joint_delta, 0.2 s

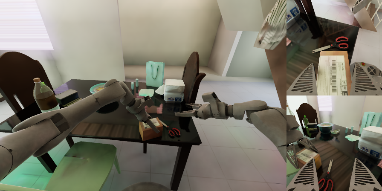R joints -69 -37 11 -108 16 -41 54, 464 -222 179, 64 62 -45, 70 -71 0, 119. L joints 20 29 55 -91 -14 58 -52, 436 -44 82, 17 -54 -83, -95 -30 0, 119. Base. Camera -117 24 623, 86 0 -51, 0 -100 0

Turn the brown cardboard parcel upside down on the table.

L499499504503504498499460 B500500500
